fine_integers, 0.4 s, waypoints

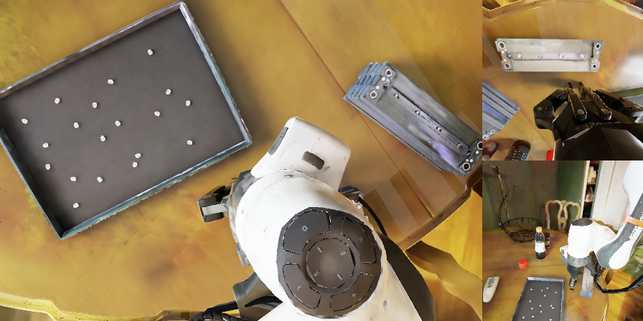R 492 115 14, 1 -1 -100, -29 96 -1, 22. Camera 583 223 681, -9 -15 -98, 2 -99 15
49195,11453,1422,-4545,31042,-133,2230

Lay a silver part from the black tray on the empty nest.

48617,10923,3009,-4502,31110,-83,2200
